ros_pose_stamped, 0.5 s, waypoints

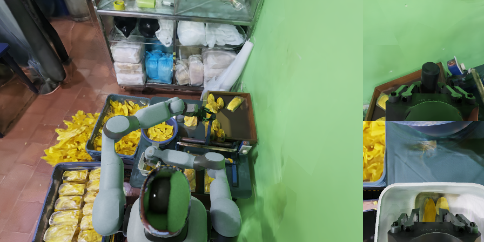R 432 190 42, 17 21 -96, -10 -97 -23, 36. L 640 -219 362, 21 -81 -55, -89 7 -45, 29. Camera -105 -36 1387, 56 2 -83, 7 -100 3
right_pose: {position: {x: 0.4321, y: 0.1905, z: 0.0421}, orientation: {x: -0.989, y: 0.059, z: -0.082, w: 0.111}}
right_gripper: {position: 0.0356}
left_pose: {position: {x: 0.6396, y: -0.2189, z: 0.3618}, orientation: {x: 0.519, y: -0.712, z: 0.441, w: 0.171}}
left_gripper: {position: 0.0290}

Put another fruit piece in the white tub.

right_pose: {position: {x: 0.4298, y: 0.1904, z: 0.0470}, orientation: {x: -0.989, y: 0.059, z: -0.081, w: 0.111}}
right_gripper: {position: 0.0367}
left_pose: {position: {x: 0.6414, y: -0.2179, z: 0.3625}, orientation: {x: 0.519, y: -0.712, z: 0.442, w: 0.169}}
left_gripper: {position: 0.0000}
